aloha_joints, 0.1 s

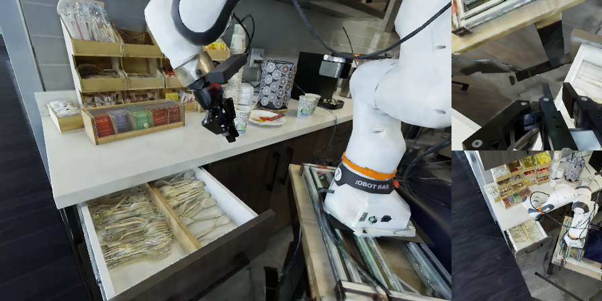R joints 12 0 -13 -134 -5 102 21, 342 -27 130, -55 -7 -83, 27 93 -26, 19. Camera 301 515 361, 9 -89 -46, -98 -15 9
[0.215, -0.001, -0.235, -2.342, -0.086, 1.774, 0.363, 0.22]

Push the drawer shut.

[0.258, -0.108, -0.182, -2.493, -0.067, 1.926, 0.531, 0.21]
